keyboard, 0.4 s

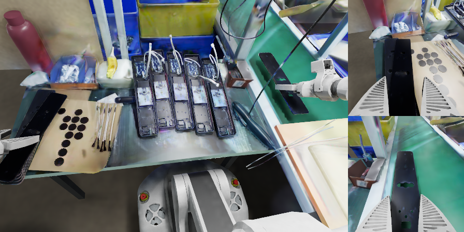R 535 637 615, -12 73 68, 99 0 17, 73. L -462 646 336, 13 75 65, 98 0 -19, 90. Camera 706, 6 82 56, 100 -7 0

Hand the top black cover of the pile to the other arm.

R> a10 f47 w9 k3 e1 j1 x40 L> a1 f15 w1
